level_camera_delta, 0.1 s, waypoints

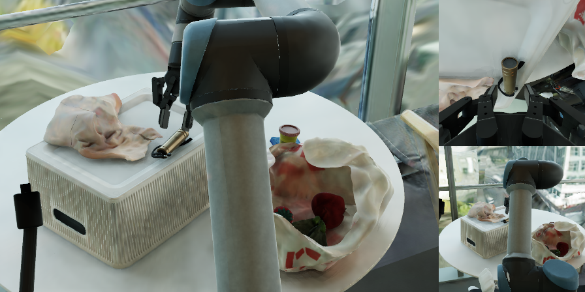R -88 732 1216, -18 76 -63, 90 -14 -42, 43. Camera 939, 0 55 84, 100 0 0

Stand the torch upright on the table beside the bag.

R497523487500502500501
